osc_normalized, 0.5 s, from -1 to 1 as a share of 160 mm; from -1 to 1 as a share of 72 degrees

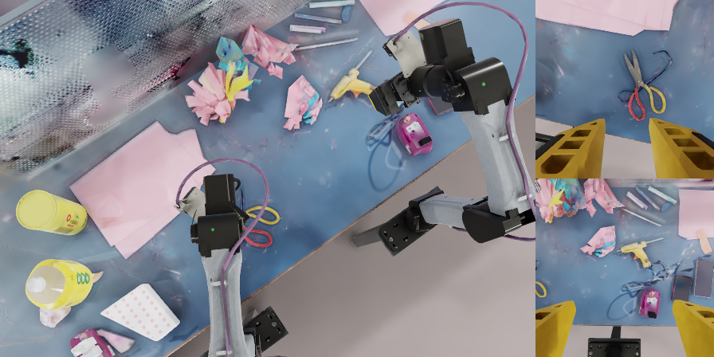R 277 -311 317, 47 1 -88, 1 -100 0, 93. L 256 152 187, 20 3 -98, 29 -96 3, 39. Camera 116 125 1167, 17 -12 -98, -57 -82 0

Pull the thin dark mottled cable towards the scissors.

[0.000, 0.000, 0.000, 0.000, 0.000, 0.000, -1.00, -0.027, -0.323, -0.322, -0.016, 0.066, 0.102, 0.52]
